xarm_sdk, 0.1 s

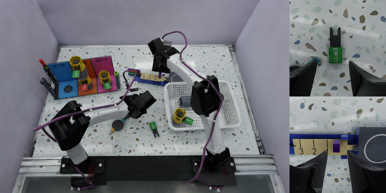R 485 -79 101, 56 -10 -82, -19 -98 -1, 37. L 267 70 64, 63 12 -77, 19 -98 0, 62. Camera -165 19 967, 49 -1 -87, -1 -100 0
right.set_servo_cartesian([484.5, -78.8, 100.8, -179.6, -34.4, -11.4])
right.set_gripper_position(364)
left.set_servo_cartesian([266.6, 69.6, 64.1, 179.9, -40.1, 11.1])
left.set_gripper_position(612)

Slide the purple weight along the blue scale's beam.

right.set_servo_cartesian([486.3, -76.7, 83.4, -179.3, -34.5, -11.5])
right.set_gripper_position(360)
left.set_servo_cartesian([270.4, 68.7, 44.4, 179.8, -39.6, 11.5])
left.set_gripper_position(554)
